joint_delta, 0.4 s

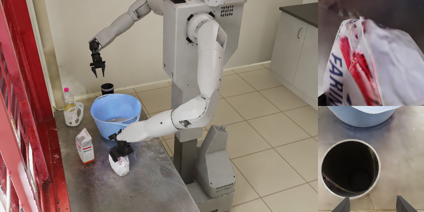R joints -31 -78 60 87 -30 13 62, 461 -428 228, 1 67 -75, 100 -1 0, 44. L joints 50 55 -91 -88 32 28 30, 506 232 77, 10 -35 -93, -95 -31 2, 73. Torso joints -148. Base. Head 0 61. Camera 757 1528 1307, -29 -77 -56, -94 35 0

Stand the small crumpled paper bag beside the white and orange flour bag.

R500500500500500500500501 L515495510464517565494459 B500500500
